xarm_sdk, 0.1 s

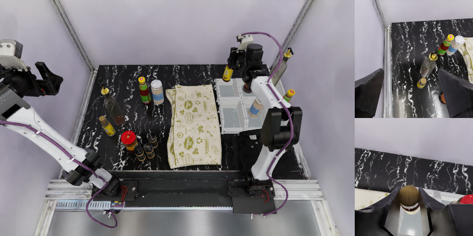R 557 -242 260, 93 21 -30, 22 -98 -1, 29. L 249 439 475, 95 -9 -30, -9 -100 1, 86. Camera -189 13 951, 51 1 -86, 0 -100 -1
right.set_servo_cartesian([557.1, -242.4, 260.0, -178.3, -72.2, 10.9])
right.set_gripper_position(281)
left.set_servo_cartesian([249.0, 439.0, 475.2, 178.3, -72.8, -3.6])
left.set_gripper_position(850)

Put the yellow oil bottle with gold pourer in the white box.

right.set_servo_cartesian([570.0, -247.4, 239.8, -178.8, -70.3, 10.9])
right.set_gripper_position(0)
